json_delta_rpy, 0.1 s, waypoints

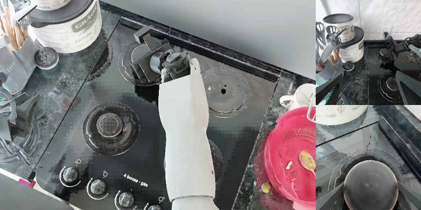R 654 110 32, 33 62 -71, 89 -46 1, 79. L 340 250 301, 93 0 -37, 0 -100 0, 89. Camera 166 -144 1013, 35 15 -93, 40 -91 0

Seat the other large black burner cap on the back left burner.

{"right": {"position": {"x": -0.1, "y": -0.1, "z": -0.1}, "rotation": {"roll": 0.2, "pitch": -0.4, "yaw": -0.2}, "grip": 1.00}, "left": {"position": {"x": -0.6, "y": -0.2, "z": -0.6}, "rotation": {"roll": -0.1, "pitch": 0.0, "yaw": -0.1}}}
